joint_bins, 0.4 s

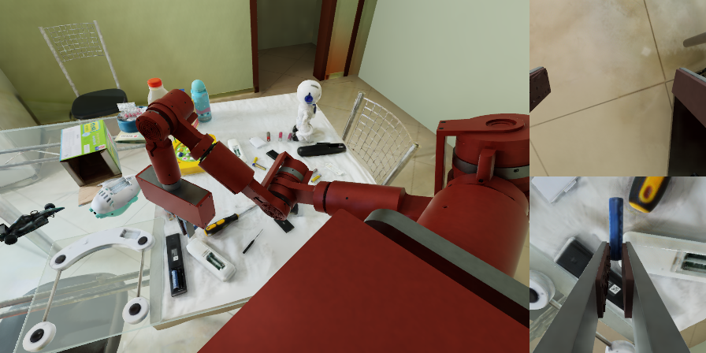R joints 158 -101 -107 -65 16 130 101, 476 -151 56, 3 2 -100, -96 -28 -3, 8. L joints -55 -82 105 -80 12 32 -26, 196 435 -409, 25 0 -97, 0 -100 0, 94. Torso joints 562. Base. Head -46 45. Camera 95 -42 585, 51 -50 -70, -71 -71 -1

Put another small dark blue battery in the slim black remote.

125 111 97 109 162 133 59 0 128 128 128 128 128 128 128 255 128 128 128 128 128 128
